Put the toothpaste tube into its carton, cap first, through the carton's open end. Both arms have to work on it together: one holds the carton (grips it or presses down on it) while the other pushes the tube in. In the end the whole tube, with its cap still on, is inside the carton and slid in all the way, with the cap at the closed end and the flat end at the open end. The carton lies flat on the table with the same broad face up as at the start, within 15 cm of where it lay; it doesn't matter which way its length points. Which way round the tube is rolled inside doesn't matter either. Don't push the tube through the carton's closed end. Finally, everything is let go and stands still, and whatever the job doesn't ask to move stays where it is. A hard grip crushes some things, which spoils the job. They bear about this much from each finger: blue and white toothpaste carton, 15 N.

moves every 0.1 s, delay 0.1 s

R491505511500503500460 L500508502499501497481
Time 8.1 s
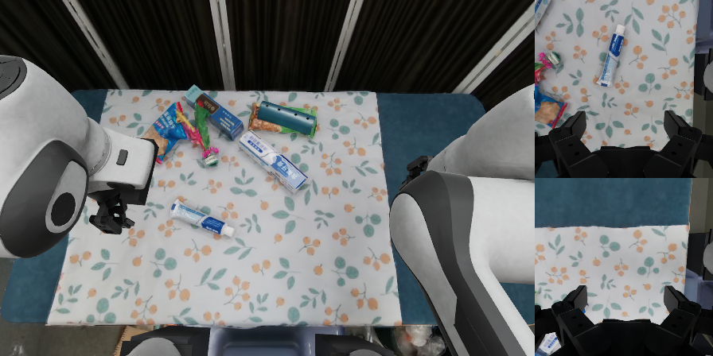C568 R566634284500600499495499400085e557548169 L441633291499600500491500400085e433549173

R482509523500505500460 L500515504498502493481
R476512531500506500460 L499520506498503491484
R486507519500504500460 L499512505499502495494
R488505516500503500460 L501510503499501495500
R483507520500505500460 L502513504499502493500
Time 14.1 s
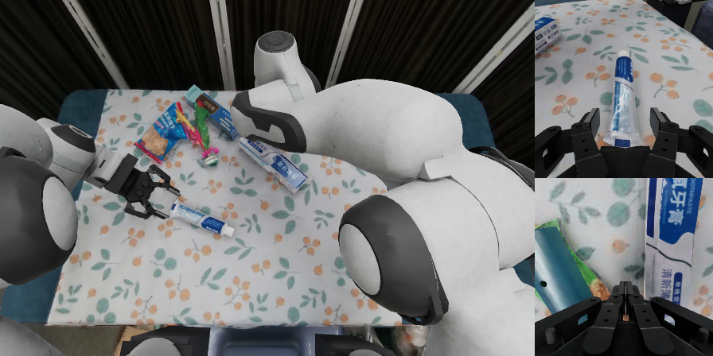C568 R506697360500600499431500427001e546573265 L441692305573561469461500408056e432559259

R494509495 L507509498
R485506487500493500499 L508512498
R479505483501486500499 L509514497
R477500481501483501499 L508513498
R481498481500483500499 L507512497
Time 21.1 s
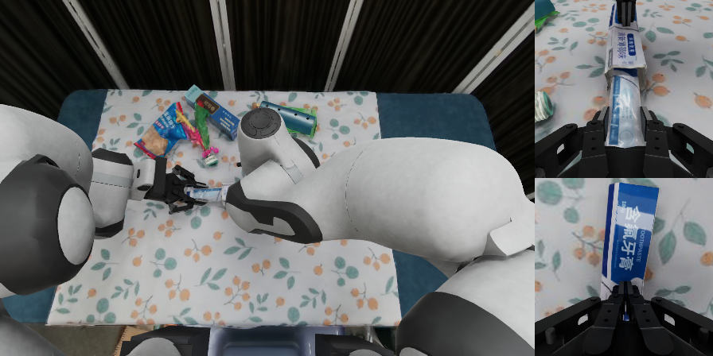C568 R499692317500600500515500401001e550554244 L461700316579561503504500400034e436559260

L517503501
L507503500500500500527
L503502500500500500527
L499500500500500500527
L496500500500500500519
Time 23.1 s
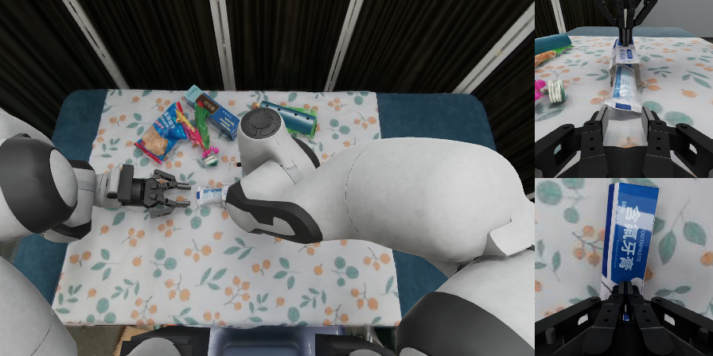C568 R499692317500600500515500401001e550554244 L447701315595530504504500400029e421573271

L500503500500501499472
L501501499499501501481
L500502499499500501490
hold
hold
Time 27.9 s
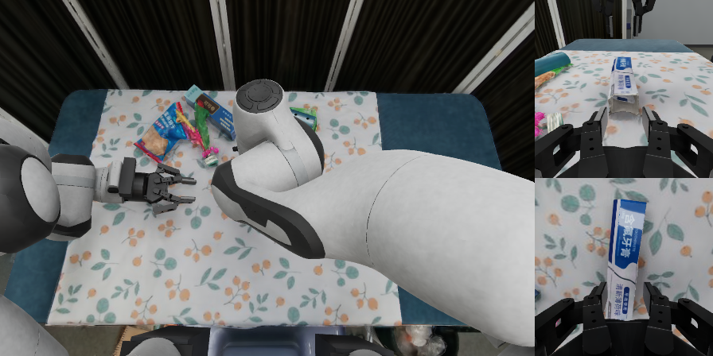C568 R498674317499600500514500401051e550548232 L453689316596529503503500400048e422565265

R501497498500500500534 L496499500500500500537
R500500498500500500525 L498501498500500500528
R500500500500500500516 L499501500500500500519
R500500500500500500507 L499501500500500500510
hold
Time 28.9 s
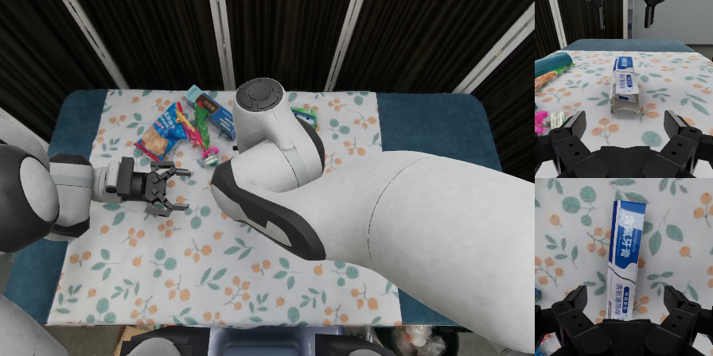C568 R499673317500600500514500401085e550547231 L452689315596529504504500400085e422565265

hold
hold
hold
hold
hold
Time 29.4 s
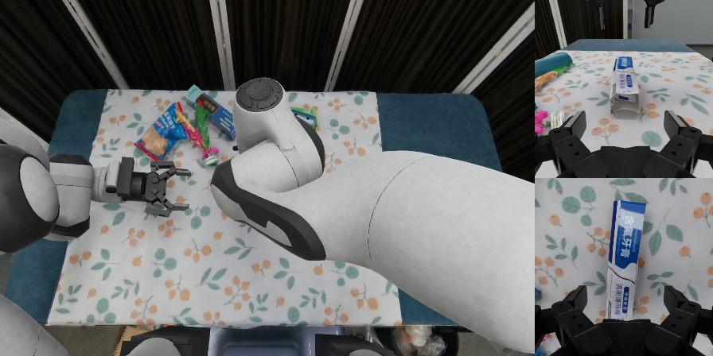C568 R499673317500600500514500401085e550547231 L452689315596529504504500400085e422565265

hold
hold
hold
hold
hold
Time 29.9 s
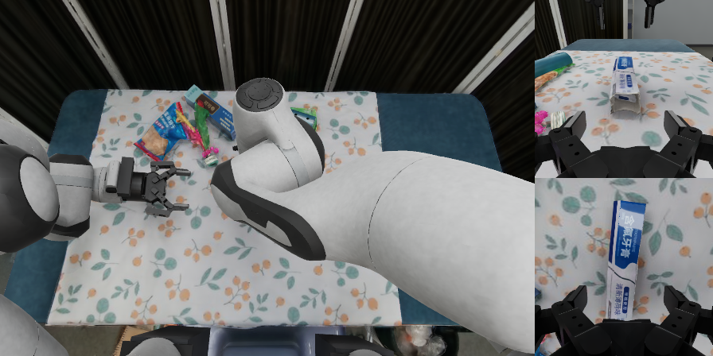C568 R499673317500600500514500401085e550547231 L452689315596529504504500400085e422565265

done
